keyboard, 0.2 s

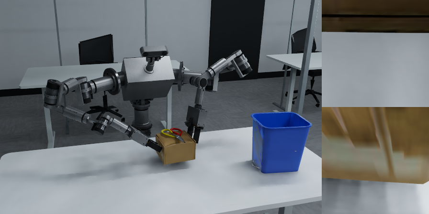R -21 769 1525, 81 57 11, 28 -21 -94, 71. L 163 756 1592, -16 96 -23, -32 17 93, 69. Base. Camera 870, 0 34 94, 100 0 0

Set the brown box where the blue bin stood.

R> d49 f1 s23 e2 l3 L> d51 r1 s31 e2 l2 x1
